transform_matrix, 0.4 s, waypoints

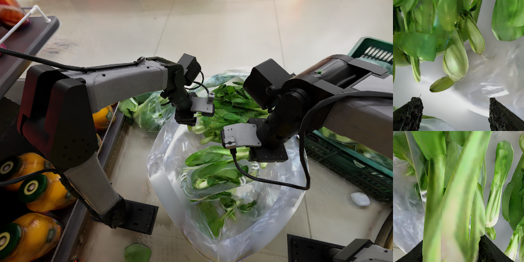R 210 -63 273, -8 21 -97, 97 23 -3, 33. L 359 137 172, 8 -16 -98, -99 -10 -7, 56. Camera 50 7 690, 44 18 -88, 18 -98 -11
right matrix: -0.221 0.972 -0.083 0.210 0.949 0.234 0.211 -0.063 0.224 -0.032 -0.974 0.273; gripper: 0.033
left matrix: 0.085 -0.993 0.080 0.359 -0.982 -0.097 -0.159 0.137 0.166 -0.065 -0.984 0.172; gripper: 0.056

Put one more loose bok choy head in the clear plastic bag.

right matrix: -0.227 0.970 -0.086 0.199 0.929 0.242 0.279 -0.052 0.291 -0.016 -0.956 0.290; gripper: 0.027
left gripper: 0.057
